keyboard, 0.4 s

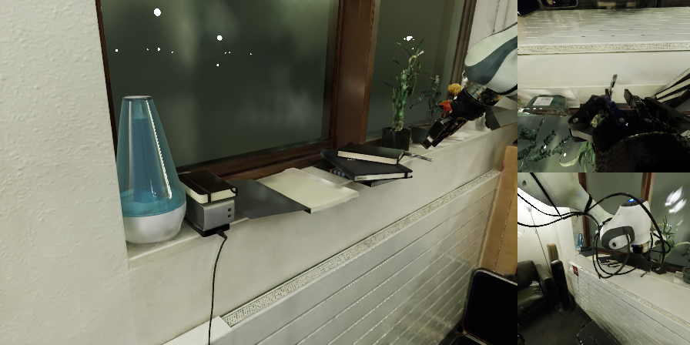R 485 223 948, -35 83 44, -78 -1 -62, 40. Camera 278, 0 31 95, 100 0 0

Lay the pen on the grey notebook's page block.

> a8 f18 w9 x1
